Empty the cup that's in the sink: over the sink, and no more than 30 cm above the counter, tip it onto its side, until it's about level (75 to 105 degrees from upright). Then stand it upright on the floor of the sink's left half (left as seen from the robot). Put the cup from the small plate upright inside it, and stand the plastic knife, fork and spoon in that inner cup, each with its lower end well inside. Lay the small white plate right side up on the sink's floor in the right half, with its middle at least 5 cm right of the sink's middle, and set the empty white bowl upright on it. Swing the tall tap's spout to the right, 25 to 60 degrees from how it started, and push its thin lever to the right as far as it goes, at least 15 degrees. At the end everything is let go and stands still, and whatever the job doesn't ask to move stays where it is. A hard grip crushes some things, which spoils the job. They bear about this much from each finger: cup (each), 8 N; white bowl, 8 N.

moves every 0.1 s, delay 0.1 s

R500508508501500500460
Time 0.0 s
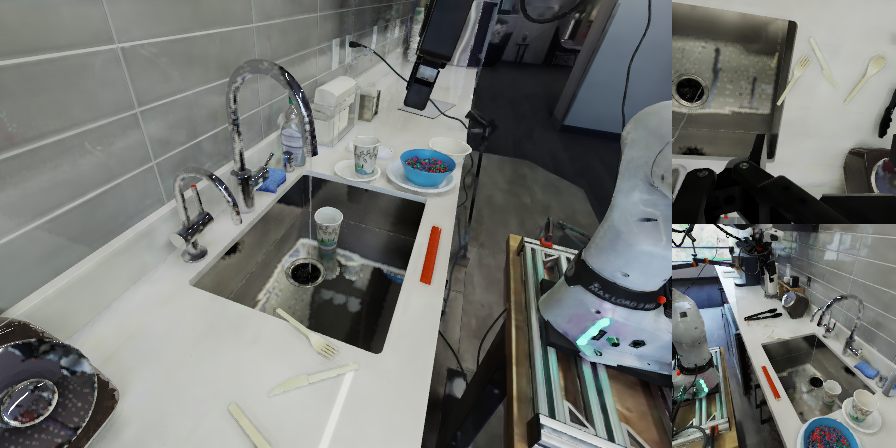C536 R516526345481598494480490403089e649464343

R499517516501500500460
R501533534506500500460
R501546551510499500466
R505556565515498499476
R508561571518497499485
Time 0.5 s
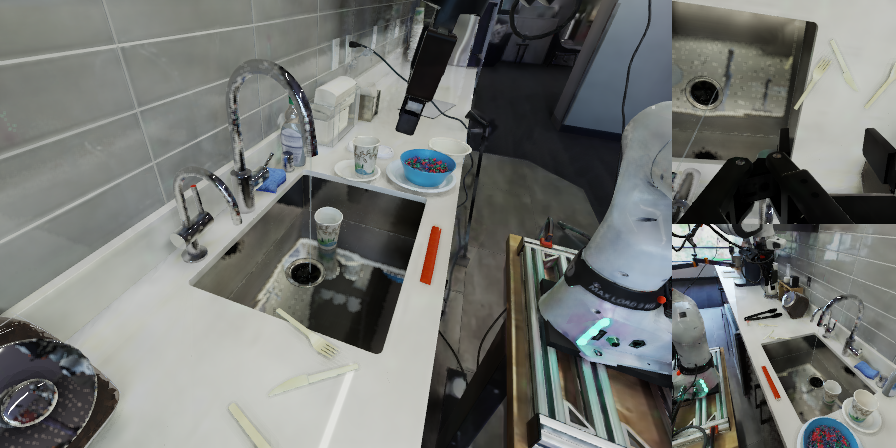C536 R518538356482598502478498402048e648464342

R509563573520496498495
R509563573521495498500
R506563573521493497500
R504563572521491496500
R500564571519489495500
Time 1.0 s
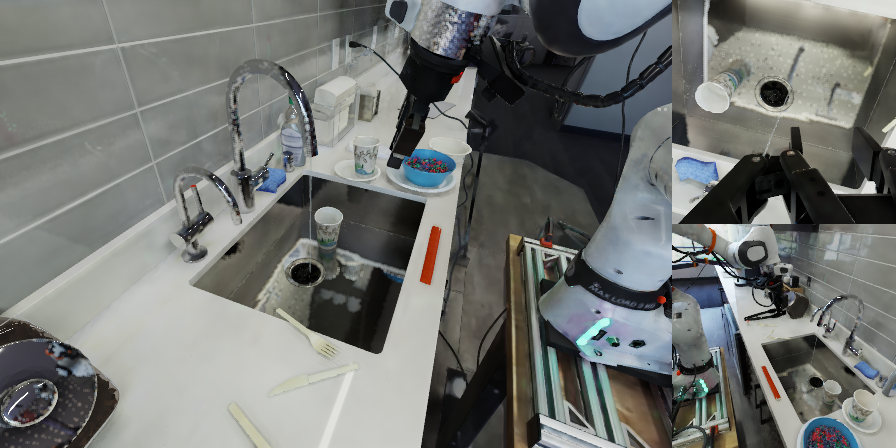C536 R522561384485595527483524405042e640462340

R496566570517488495500
R490568569513487494500
R485570567509487494500
R477573563504486493500
R470575560500485493500
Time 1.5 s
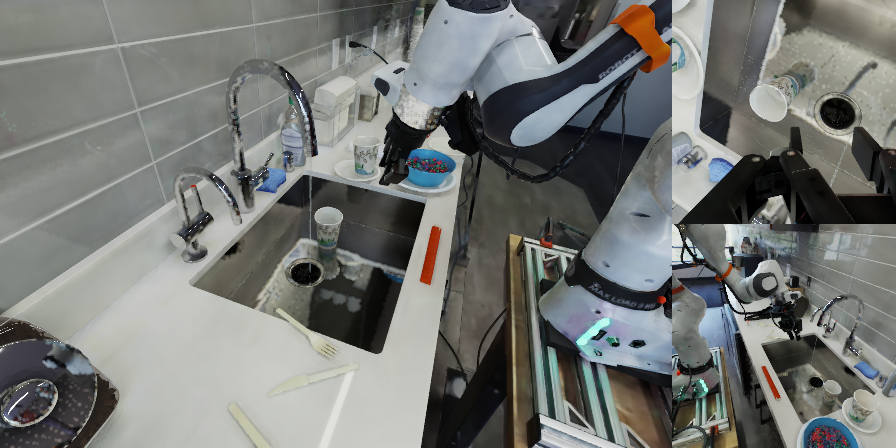C536 R523583411487588545502546411042e617459347

R460577558495484493500
R453580556491483493500
R447583553488483493500
R445586552486483493500
R448585547486484494500
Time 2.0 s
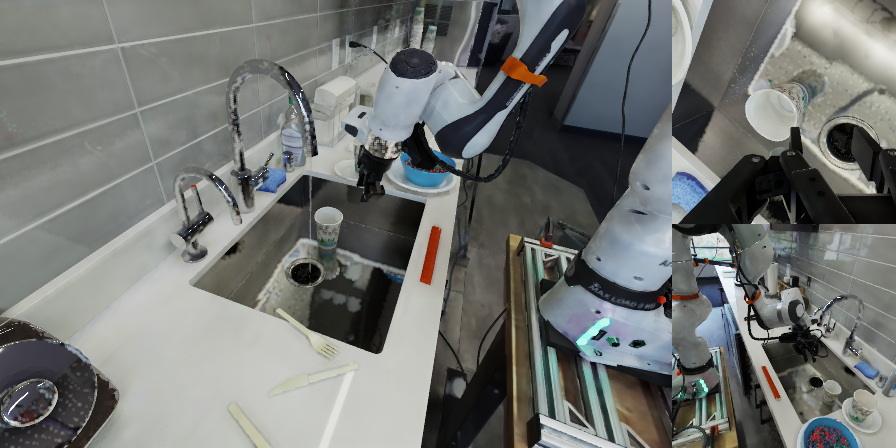C536 R513608430490592537524538411042e593466377

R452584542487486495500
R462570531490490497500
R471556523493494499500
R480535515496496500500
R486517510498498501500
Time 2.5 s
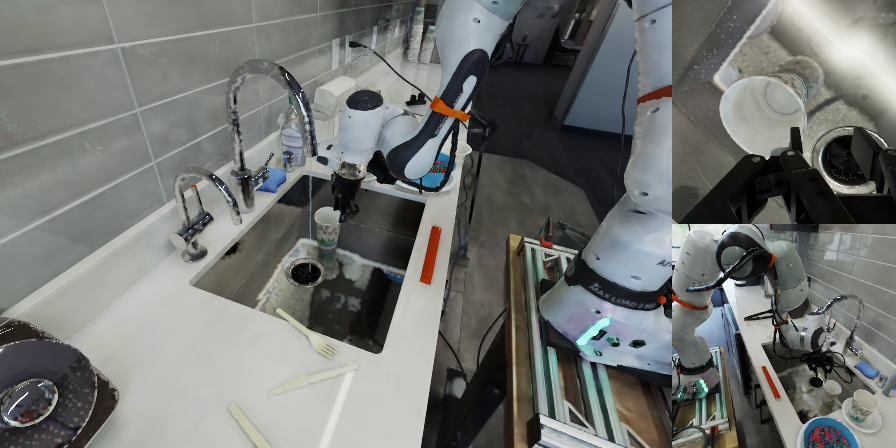C536 R503632439492597524536525410042e580483399

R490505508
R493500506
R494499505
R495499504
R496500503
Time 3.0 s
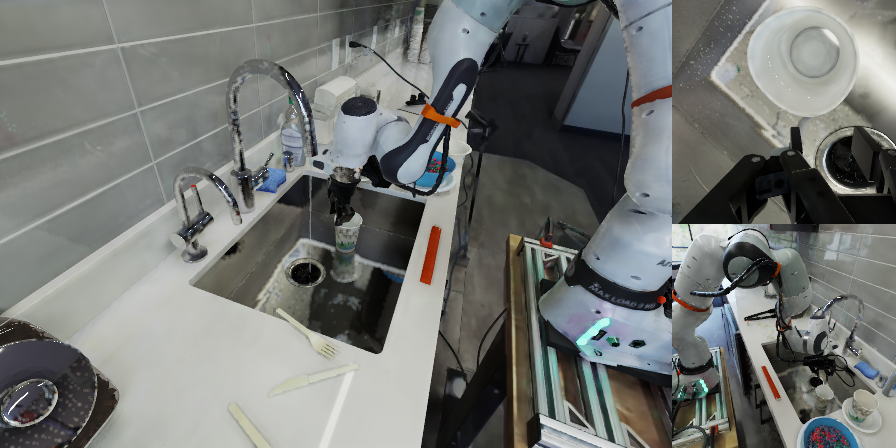C536 R501633441491597524536525410042e578486402

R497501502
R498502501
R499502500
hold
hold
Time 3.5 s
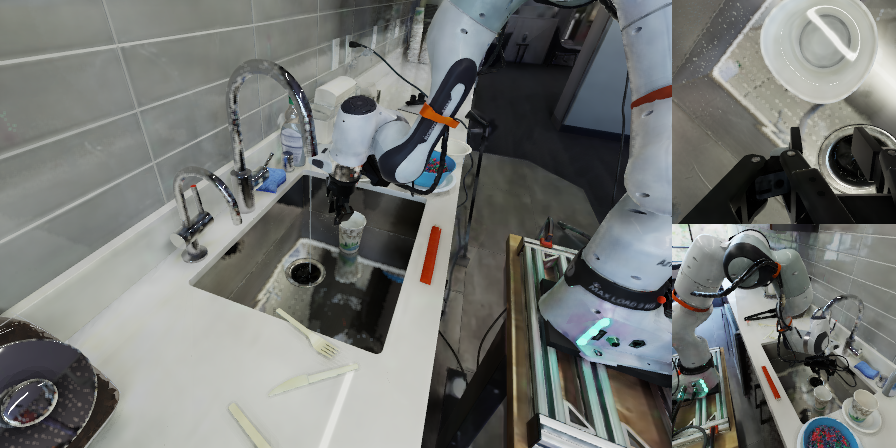C536 R500634441490597523537525411042e578487402

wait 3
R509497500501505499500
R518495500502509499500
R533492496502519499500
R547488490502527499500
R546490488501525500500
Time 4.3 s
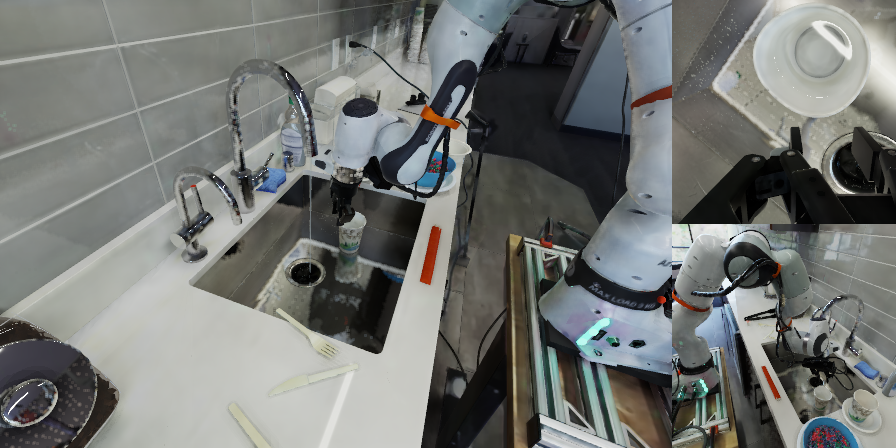C536 R505635442494597524525525406042e578486401

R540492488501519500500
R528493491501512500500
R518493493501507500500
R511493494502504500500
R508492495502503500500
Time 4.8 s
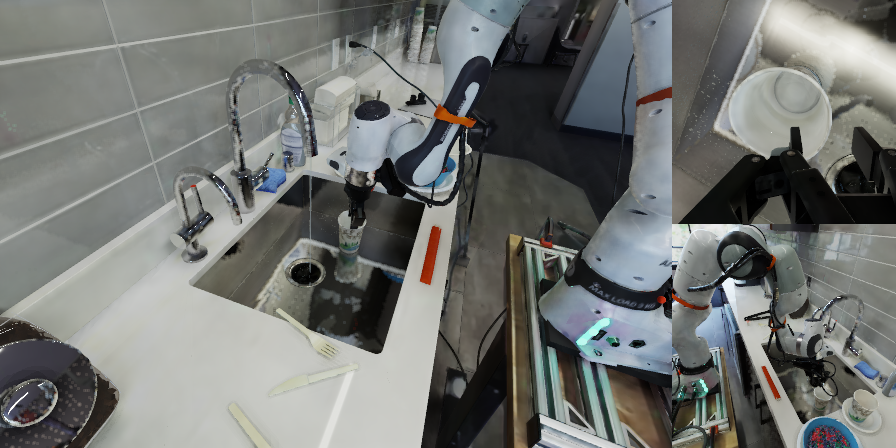C536 R514635440498597524511524404042e579483398

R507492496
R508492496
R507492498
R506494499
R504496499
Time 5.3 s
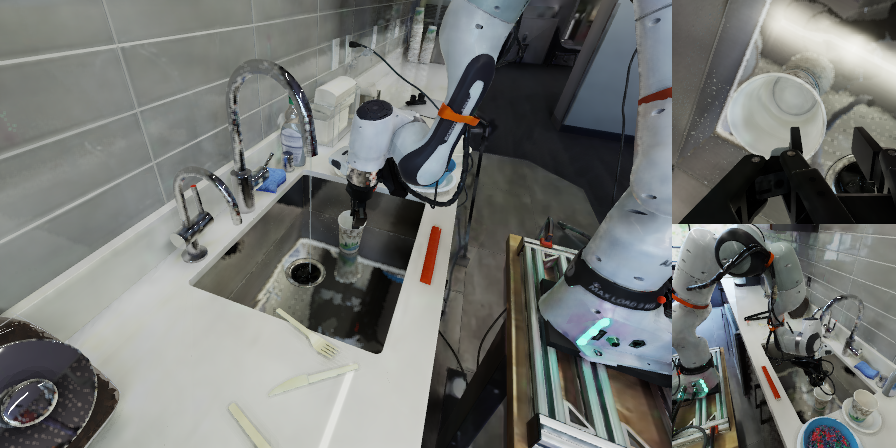C536 R515633439498597526509526404042e579481397

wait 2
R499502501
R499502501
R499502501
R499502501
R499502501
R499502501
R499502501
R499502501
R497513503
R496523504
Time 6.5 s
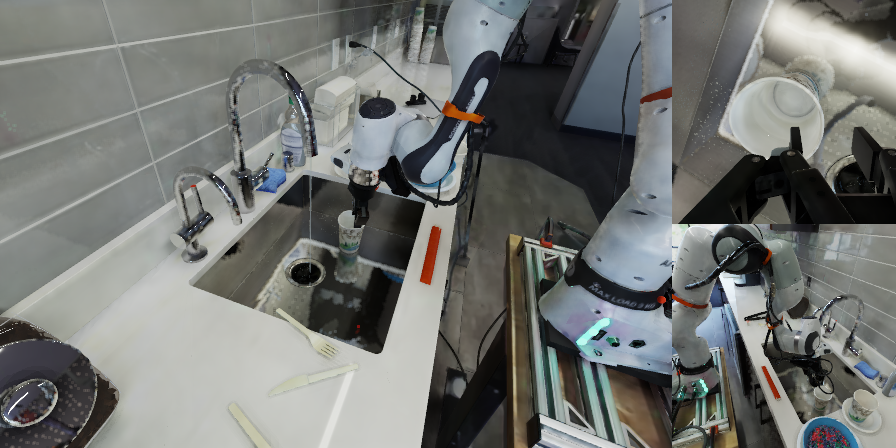C536 R516633439498597526509526404042e579481397

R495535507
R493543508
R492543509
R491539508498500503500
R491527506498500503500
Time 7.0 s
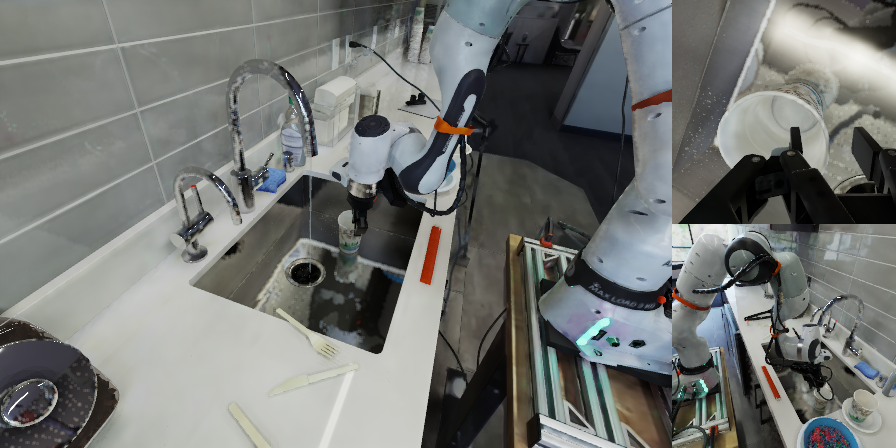C536 R517644441500596527509527404042e574487400

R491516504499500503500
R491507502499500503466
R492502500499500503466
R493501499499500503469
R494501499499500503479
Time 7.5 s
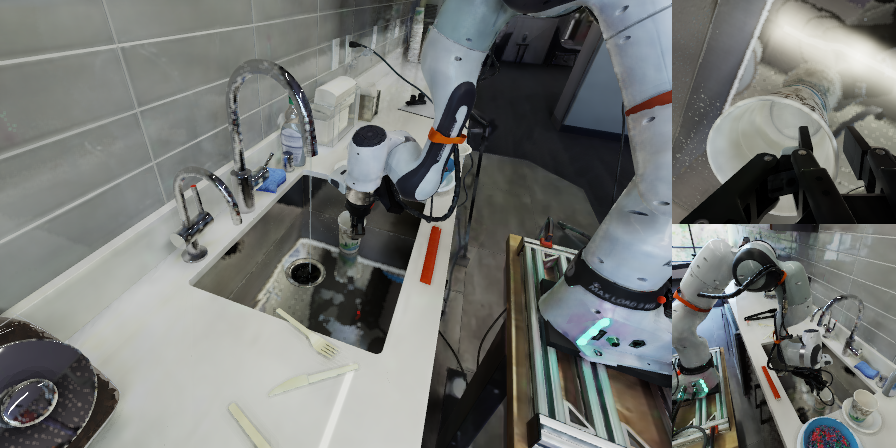C536 R515648442499596526509526404020e572492402

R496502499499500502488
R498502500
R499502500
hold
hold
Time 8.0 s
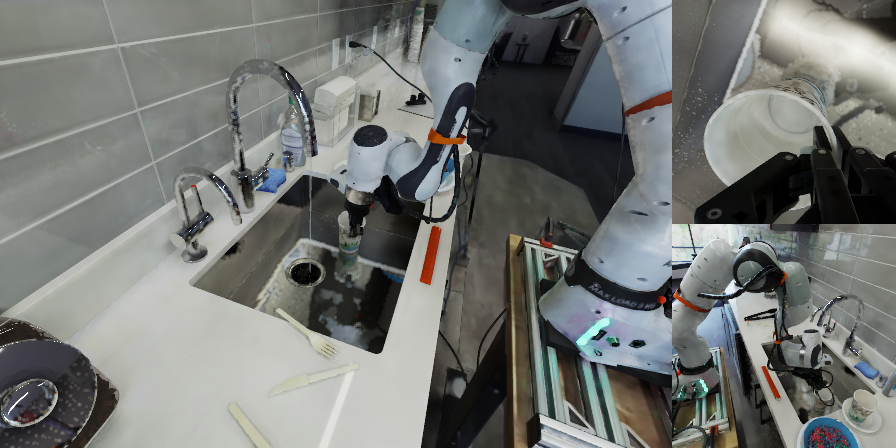C536 R514648442498597526509526404008e571492402

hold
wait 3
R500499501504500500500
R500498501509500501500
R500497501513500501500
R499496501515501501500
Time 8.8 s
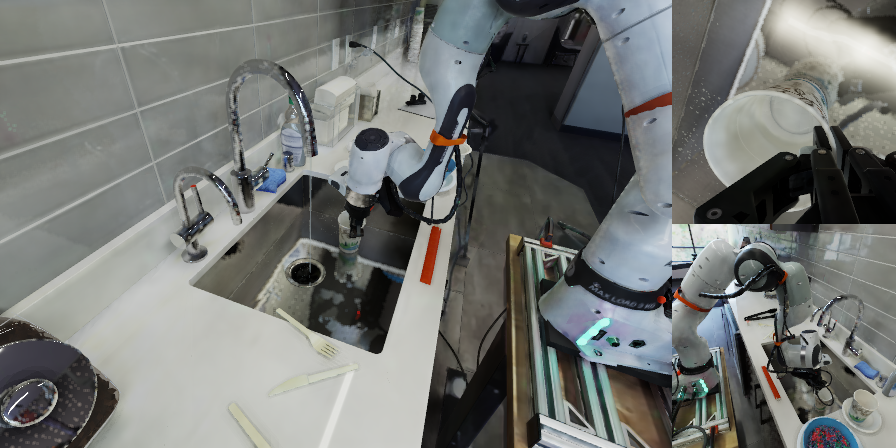C536 R515649442497595532509532406008e569492400

R499490501513501501500
R499485503511501500500
R500471506508501500500
R501457509506501499500
R503451509505501499500
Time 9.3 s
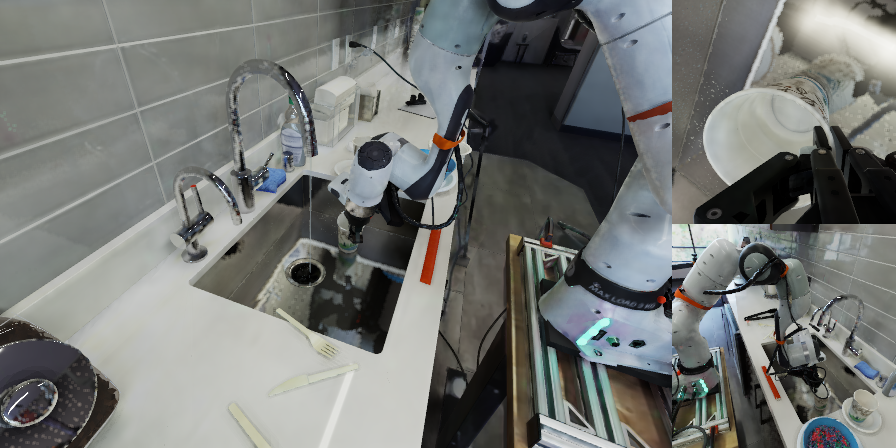C536 R513647441494592540508540409008e565491393

R507450506505501498500
R510461503504501498500
R512473500503501497500
R512482500502501496500
R512487500502501496500
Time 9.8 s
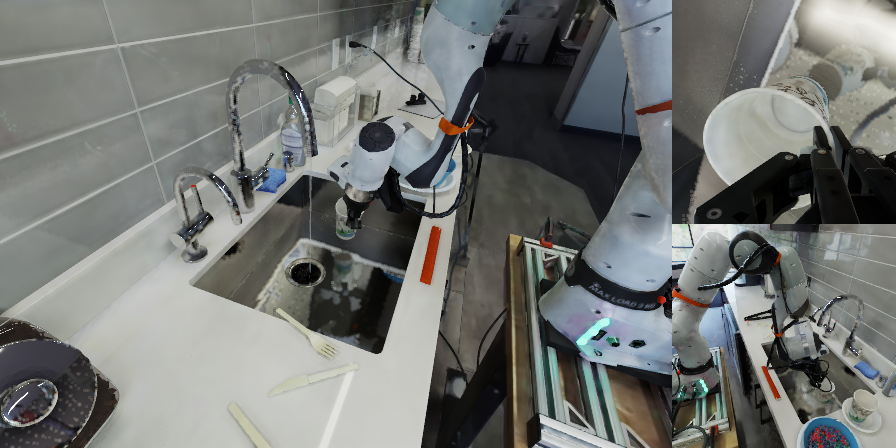C536 R512637442493591542507542410008e569485390

R510488501502500496500
R509488501502500497500
R507488501502500498500
R504490500
R502494499
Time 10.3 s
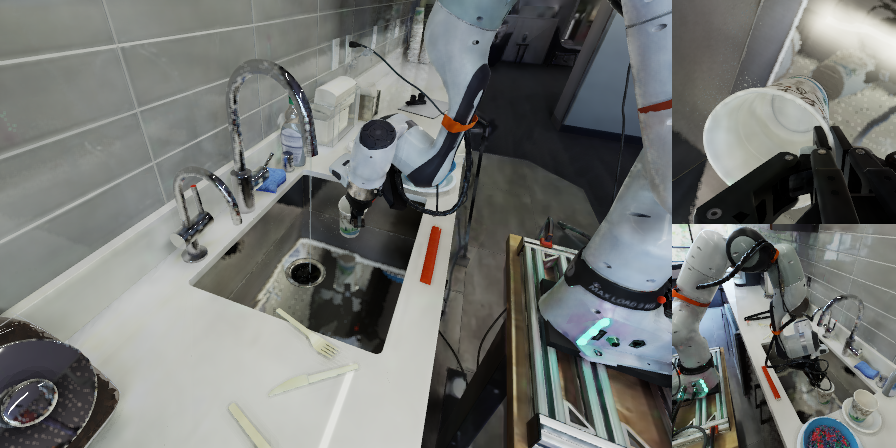C536 R514635443496590543508544410008e570483389

R501498499
hold
R499503501
R499503501
R499503501
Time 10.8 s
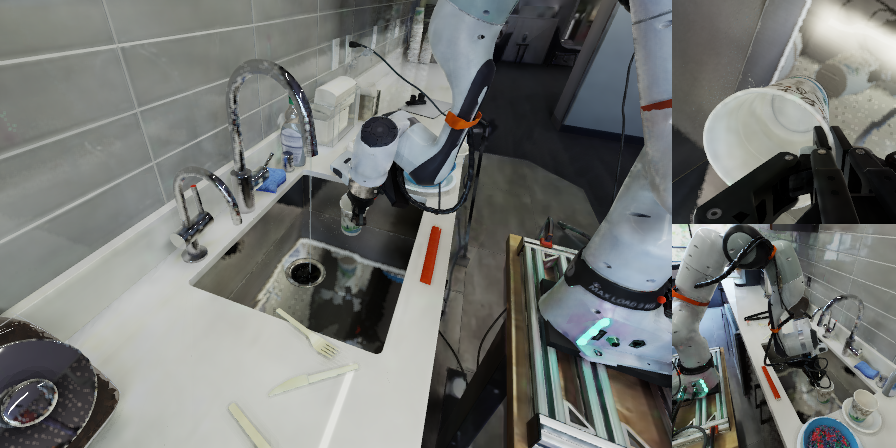C536 R515634442496590544508544410008e571481388

R499503502
R498503501
R498503501
R498503501
R498503501
R496495503505500500500
R493487505510500501500
R490475508521500502500
R487465508529500503500
R485456507535500504500
R486450505538500505500
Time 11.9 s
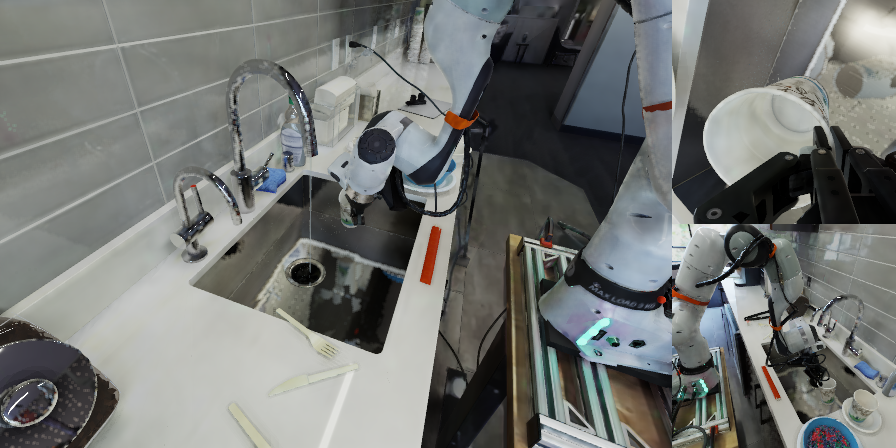C536 R512629446497577563509563423008e569481383

R491448503538500506500
R495447502538499506500
R498447501538499506500
R500446500538498506500
R501446497538498506500
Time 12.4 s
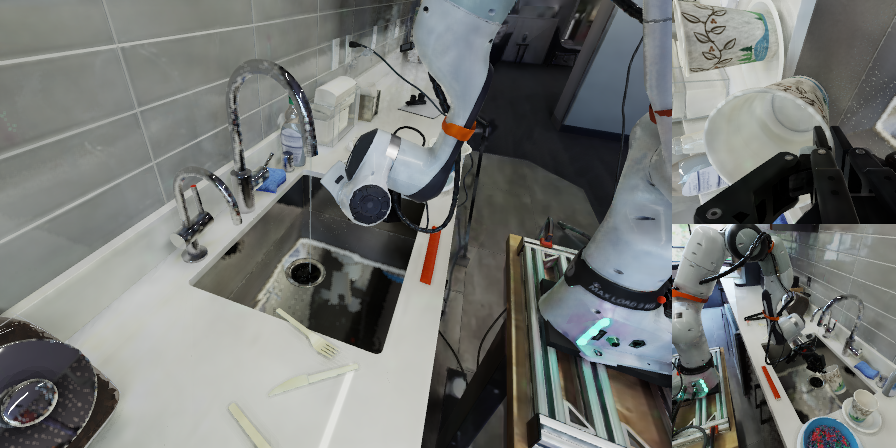C536 R510611448496539592506592462008e563480371

R501447495538497506500
R503448492538497506500
R505448490537497505500
R507458489531497504500
R508467490525498504500
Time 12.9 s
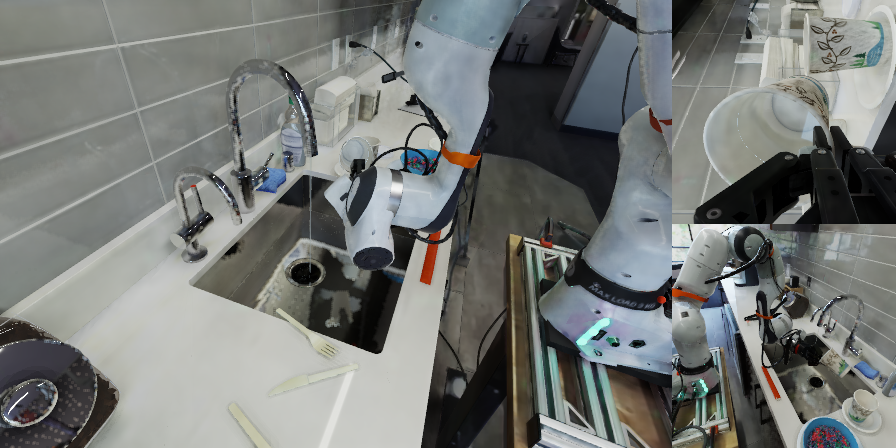C536 R512593445494494600503600506008e558484363

R506479494516498503500
R504486497510498503500
R502490499506499503500
R501491500504499503500
R500492500504499503500
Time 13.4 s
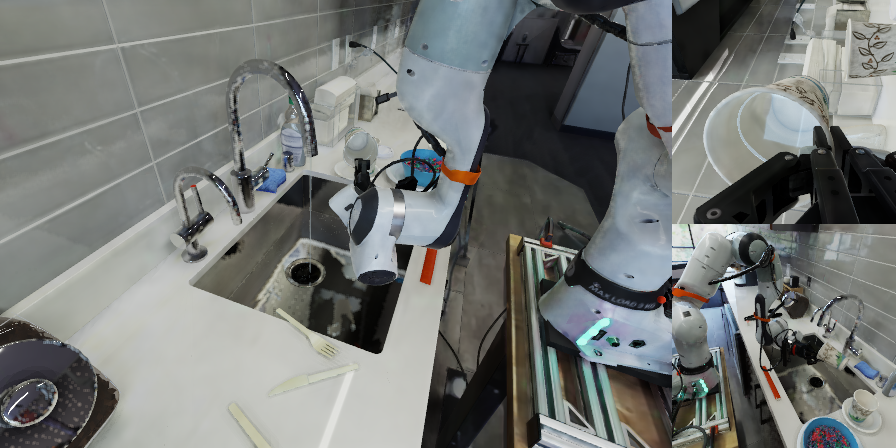C536 R513589444493483598502599517008e554488361

R500492499504499503500
R500494499503499502500
R500497498
hold
hold
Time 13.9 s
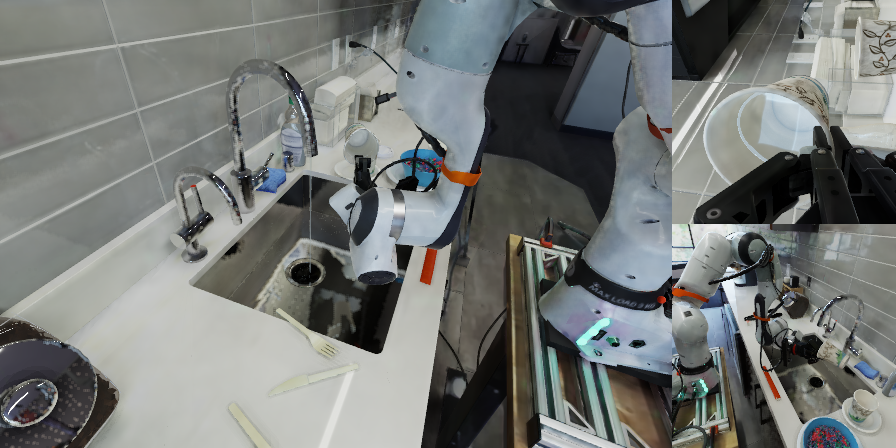C536 R513587443493480598500598520008e554488359

hold
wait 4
R498506492496499499500
R495512484493498499500
R489526466483496497500
R484539451474495496500
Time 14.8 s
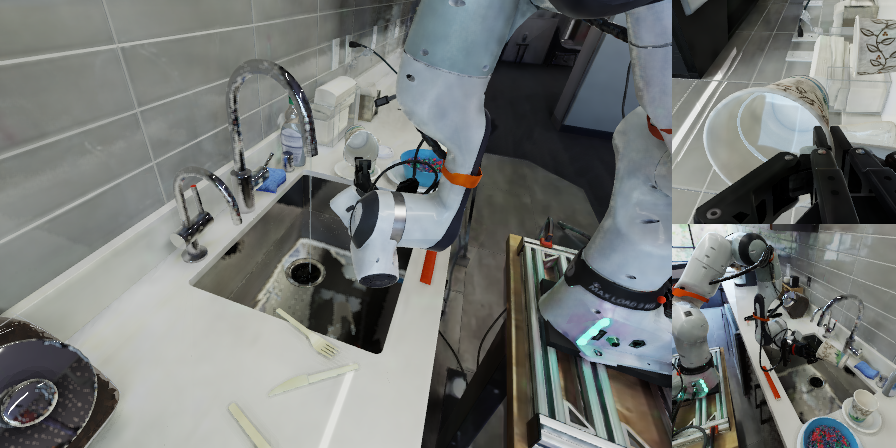C536 R512590440491484598500599516008e555487358

R481545437465494494500
R479544429461494493500
R480539426458493492500
R481536427457493492500
R484533429457492492500
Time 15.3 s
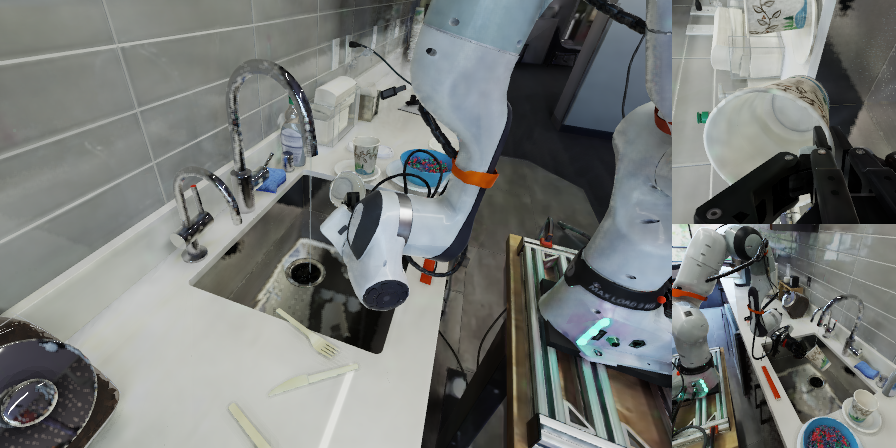C536 R504611414484530594507595471008e560481357

R486531431456492492500
R488530431456492492500
R488529429457492492500
R488528427457491493500
R487529425457491494500
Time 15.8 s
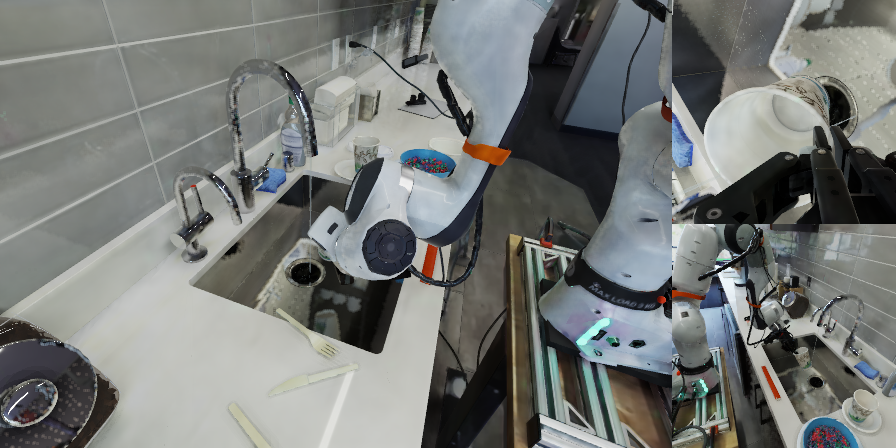C536 R501627388484576563517565426008e566476361

R486529429460491495500
R485531434462491495500
R486533452472492497500
R485535467481494499500
R485533480489495501500
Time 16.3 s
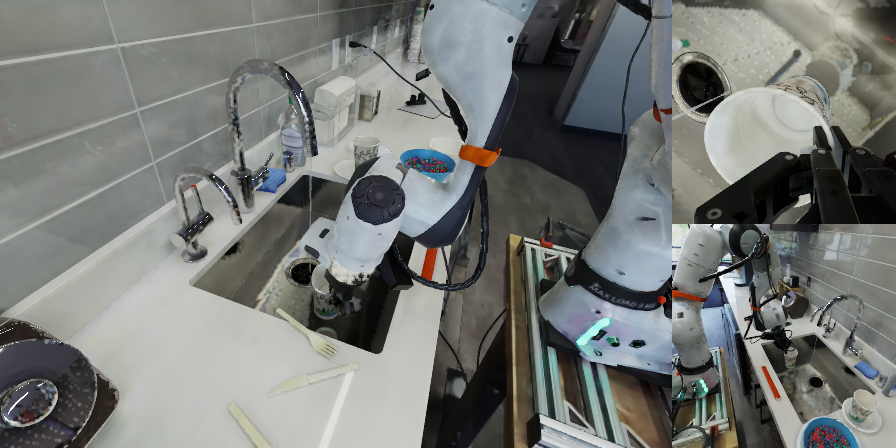C536 R500638368488595529525531408008e563479367

R485530486492495502500
R484523490494496503500
R485518492495497503500
R485509492496497504500
R485502492496497504500
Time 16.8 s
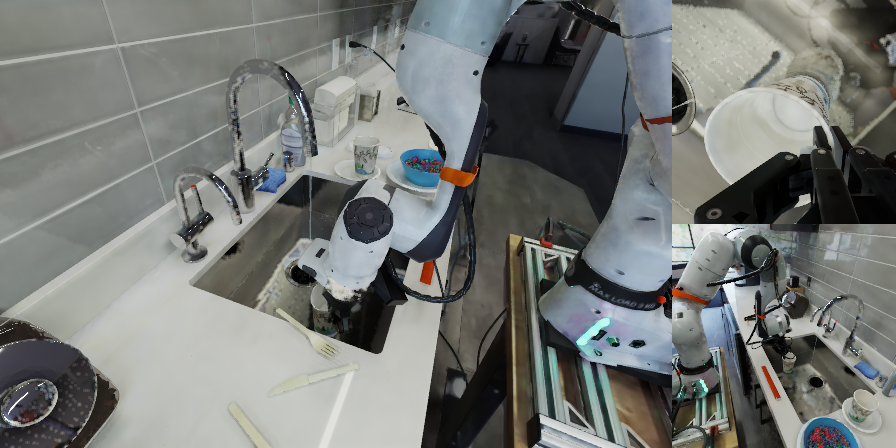C536 R500649367490596526526527408008e557486369

R485498491496497504500
R487496492496497504500
R488497492496497503500
R489497492496497503500
R491497493497497503525
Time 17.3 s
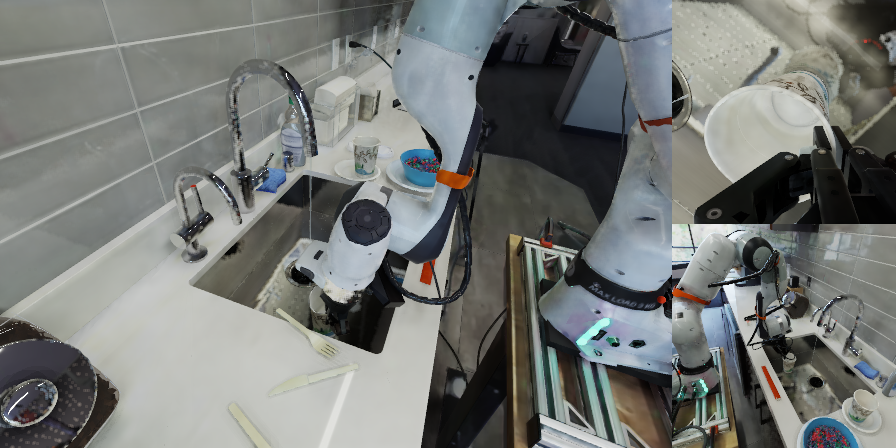C536 R498648366488596524527527407008e556488369

R494498495498498502525
R497500497498499501523
R500501499499500500514
R501501500500500500505
R502501500
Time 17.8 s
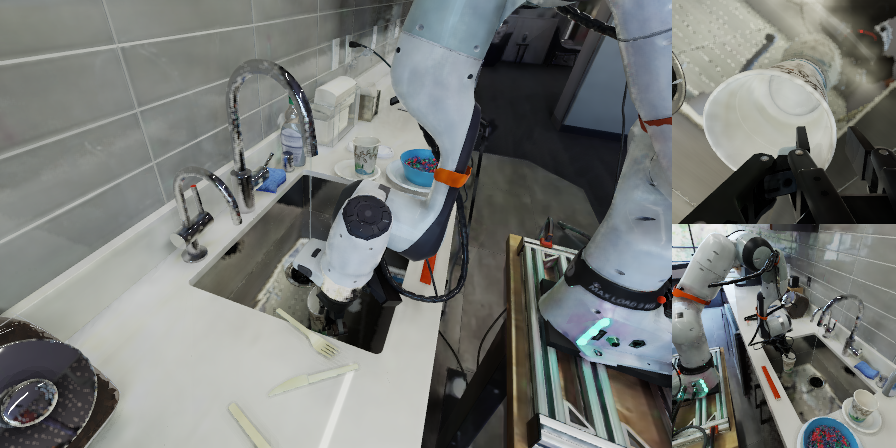C536 R496648365485596522528525407033e556488369

hold
hold
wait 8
R501490499
R501479498
R503465498
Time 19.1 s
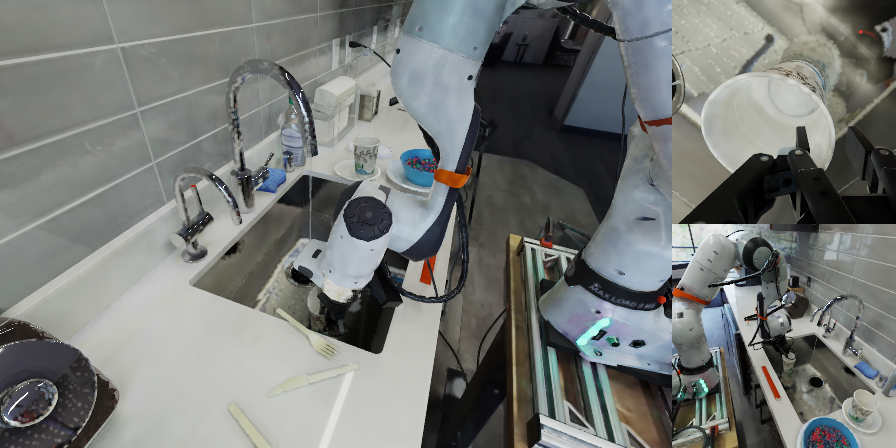C536 R496648365485596522528525407034e557486369

R505452498
R515448514501502498508
R526449531503504497508
R536455556504507496507
R543460572504509495500
